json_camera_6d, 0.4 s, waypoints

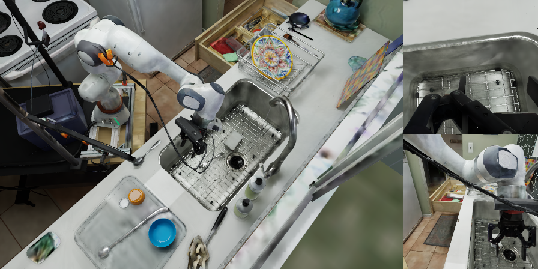R -66 77 1223, -37 75 55, -65 -63 41, 75. Camera 1230, 0 -45 -89
{"arm": {"position": [-0.066, 0.077, 1.223], "rotation": [-0.659, 0.209, -0.722, -0.654, -0.633, 0.414], "gripper": 0.075}}

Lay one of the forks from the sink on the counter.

{"arm": {"position": [0.039, 0.053, 1.314], "rotation": [-0.794, 0.401, -0.456, -0.585, -0.706, 0.399], "gripper": 0.034}}
